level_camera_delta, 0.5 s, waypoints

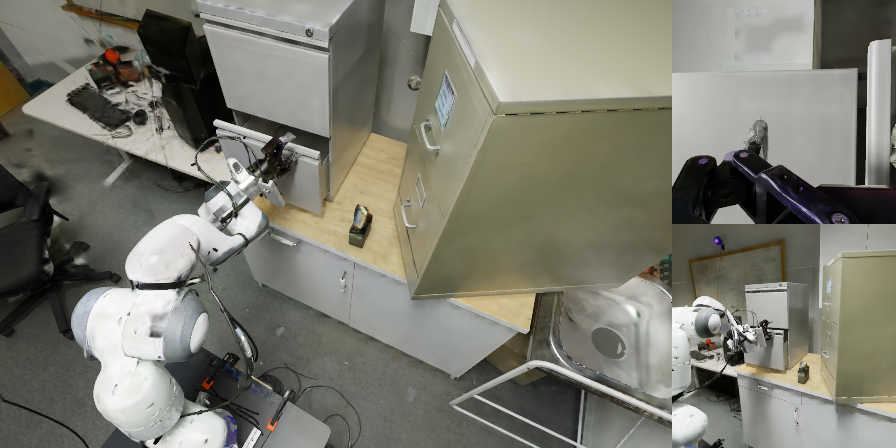R -119 729 804, 71 -23 67, 11 97 23, 82. Camera 1104, 0 82 57, 100 0 0

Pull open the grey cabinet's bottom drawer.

R464468411508500497499
